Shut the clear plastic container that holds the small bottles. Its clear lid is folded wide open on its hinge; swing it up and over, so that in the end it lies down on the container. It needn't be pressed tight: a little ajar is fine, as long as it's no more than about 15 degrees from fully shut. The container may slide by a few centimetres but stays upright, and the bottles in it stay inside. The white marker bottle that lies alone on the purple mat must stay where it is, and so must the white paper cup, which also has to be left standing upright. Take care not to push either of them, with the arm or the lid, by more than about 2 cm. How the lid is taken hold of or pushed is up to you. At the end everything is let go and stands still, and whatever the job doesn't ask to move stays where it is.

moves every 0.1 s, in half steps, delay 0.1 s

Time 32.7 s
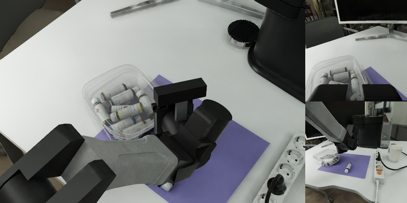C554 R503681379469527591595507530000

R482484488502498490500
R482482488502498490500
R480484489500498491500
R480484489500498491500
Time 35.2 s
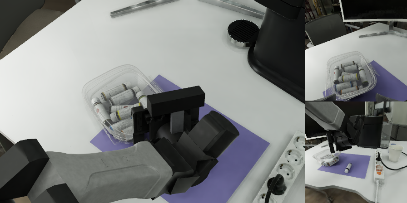C554 R501671363470532590595508529075

R521464484511496491500
R519462489509496491500
R519462489509496491500
R528460490511498491500
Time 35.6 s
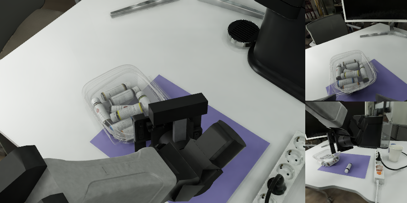C554 R501670359468531590595509530075

R529458492512498488500
R529456492510498489500
R525458498510498489500
R525460502510498489500
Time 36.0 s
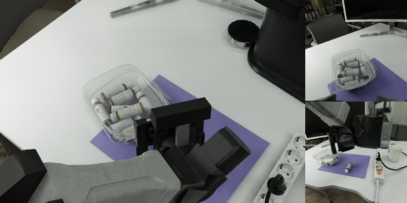C554 R502668357468531590595508531075

R522464506511500491500
R522466506509500491500
R521468504510500493500
R519472503508500494500
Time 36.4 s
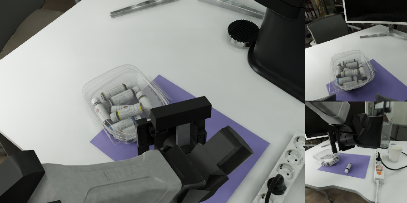C554 R503667357469530590595505531075

R517476503507500495500
R511482504
R504490505
R501496502
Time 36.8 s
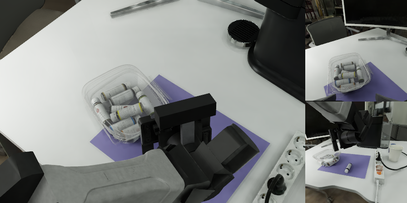C554 R505664357469528591595503531075

hold
hold
hold
hold
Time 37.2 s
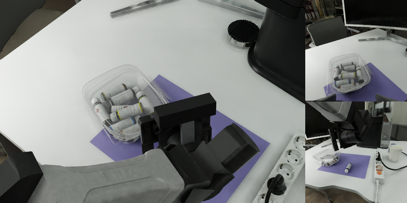C554 R505664357469528591595503531075

hold
hold
hold
hold
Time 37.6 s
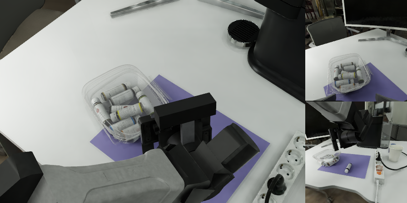C554 R505664357469528591595502531075

hold
hold
hold
hold
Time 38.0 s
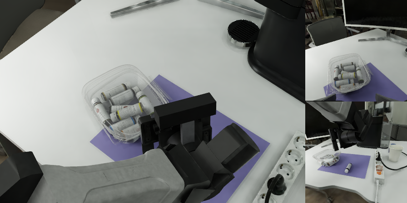C554 R505664357469528591595502531075

done
